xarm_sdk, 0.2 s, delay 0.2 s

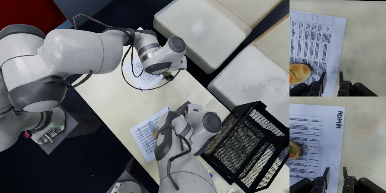R 472 -277 43, -3 0 -100, 98 -20 -3, 28. L 619 -5 41, -2 1 -100, -4 -100 -1, 29. Camera 340 -113 852, 14 12 -98, 67 -75 0
right.set_servo_cartesian([472.2, -277.2, 43.4, -178.1, 0.2, 78.8])
right.set_gripper_position(271)
left.set_servo_cartesian([619.2, -5.1, 41.2, -179.2, 1.1, -2.3])
left.set_gripper_position(276)

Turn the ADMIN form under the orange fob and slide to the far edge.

right.set_servo_cartesian([458.1, -310.6, 44.4, -178.0, 0.4, 73.1])
right.set_gripper_position(270)
left.set_servo_cartesian([636.4, -10.3, 35.2, -178.1, 0.4, -11.0])
left.set_gripper_position(274)
